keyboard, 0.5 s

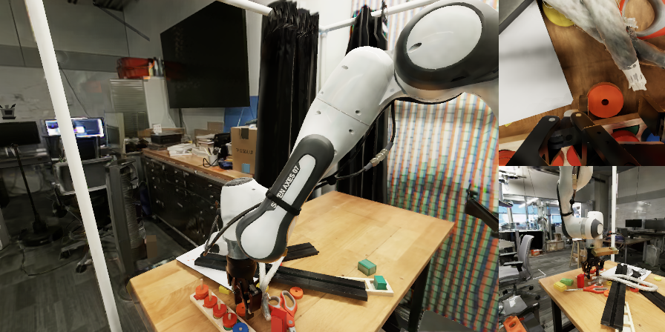R -28 510 524, 2 100 -1, 54 -2 -84, 51. Camera 530, -1 24 97, 100 3 0

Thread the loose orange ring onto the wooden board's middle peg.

> x1
